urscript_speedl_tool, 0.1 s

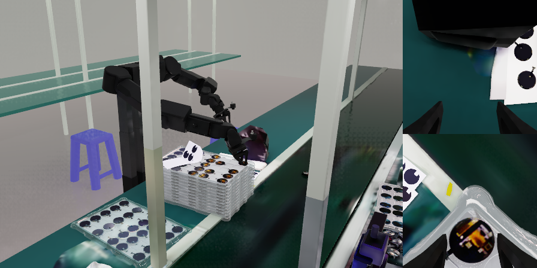R 189 691 1528, 40 91 9, 23 0 -97, 50. L 153 695 2051, 47 86 -21, -40 -1 -91, 56. Camera 861, 0 34 94, 100 0 0

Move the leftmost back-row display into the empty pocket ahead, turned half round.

speedl(in_tool([0.000, 0.001, 0.007, 0.00, 0.00, 0.00]), a=5) # right
rq_move(126) # right
speedl(in_tool([0.000, 0.000, 0.000, 0.00, 0.00, 0.00]), a=5) # left
rq_move(110) # left
